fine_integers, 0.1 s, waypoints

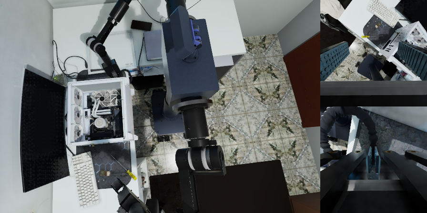R 414 -195 40, -4 13 -99, 96 28 0, 5. L 303 492 541, 30 -2 -95, 60 -77 21, 84. Camera 152 318 1271, -2 -21 -98, -99 12 0
41357,-19489,4029,-18121,-24228,-1238,537,30348,49178,54055,28157,10099,4243,8440

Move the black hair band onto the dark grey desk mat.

45116,-19427,3025,-18107,-24209,-1266,11,30394,49166,54066,28141,10094,4258,8440
